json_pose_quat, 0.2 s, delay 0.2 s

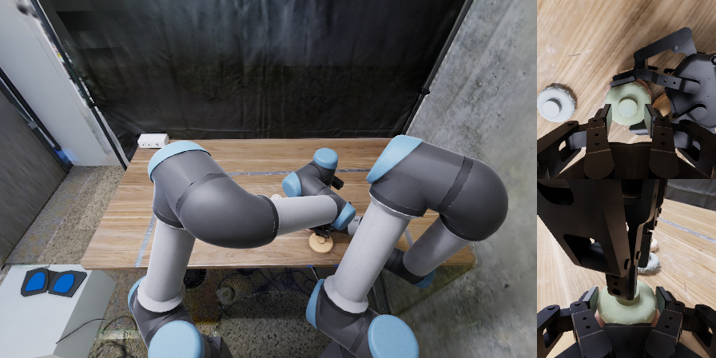R 467 -153 41, 46 79 -41, 87 -50 0, 63. L 471 -152 87, 0 0 -100, -77 -64 0, 37. Camera -121 44 930, 68 -2 -74, -3 -100 0
{"right": {"position": [0.467, -0.153, 0.041], "rotation": [0.271, -0.726, -0.421, -0.472], "gripper": 0.063}, "left": {"position": [0.471, -0.152, 0.087], "rotation": [0.001, -0.905, 0.426, 0.002], "gripper": 0.037}}

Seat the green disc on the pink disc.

{"right": {"position": [0.467, -0.153, 0.034], "gripper": 0.023}, "left": {"position": [0.471, -0.154, 0.087], "rotation": [0.002, -0.911, 0.413, -0.002]}}
